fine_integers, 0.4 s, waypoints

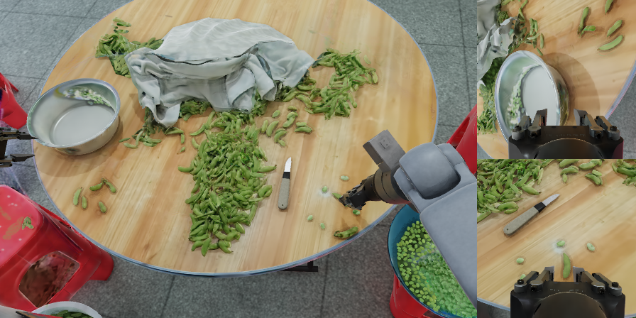R 582 -181 47, 24 40 -89, 86 -52 0, 28. L 416 551 110, 65 -7 -76, -76 4 -65, 42. Camera 100 -210 851, 50 30 -81, 40 -91 -9
58177,-18113,4747,-24748,-13940,-6103,2790,41560,55073,11015,-17651,18834,-7252,4243

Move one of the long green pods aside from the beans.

58911,-17984,4626,-24669,-14191,-5911,2689,41804,55625,10952,-17404,19042,-7109,4168
